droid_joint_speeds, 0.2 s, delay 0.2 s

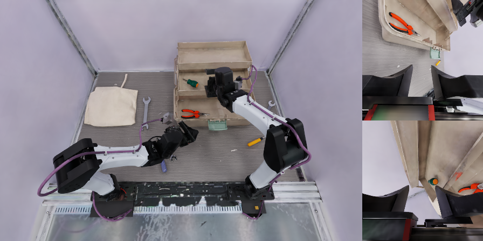R joints 22 96 72 -4 17 96, 486 -129 221, 89 4 -46, -45 -7 -89, 79. L joints -62 87 39 21 -29 -66, 241 -43 125, 79 -48 -40, -4 -68 74, 54. Camera -112 -5 864, 49 1 -87, 0 -100 -1

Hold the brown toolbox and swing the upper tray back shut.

[0.00, 0.03, 0.03, 0.00, -0.02, 0.02, 0.13, -0.13, 0.52, -0.06, 0.78, -0.37, -0.78, 0.41]
